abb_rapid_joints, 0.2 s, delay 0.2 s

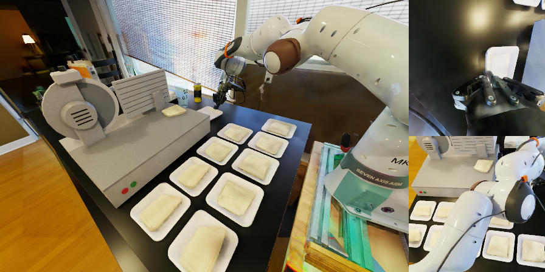R joints -20 69 -21 -53 47 104 -36, 694 -280 31, 10 46 -88, 18 87 47, 12. Camera 198 494 473, 50 -63 -59, -80 -60 -4
MoveAbsJ [-19.8,68.7,-20.6,-52.5,47.3,103.5,-35.6], vmax, fine, tool0;
g_MoveTo 11.7;

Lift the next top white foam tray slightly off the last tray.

MoveAbsJ [-19.5,68.1,-20.6,-53.4,47.3,103.5,-35.8], vmax, fine, tool0;
g_MoveTo 11.5;
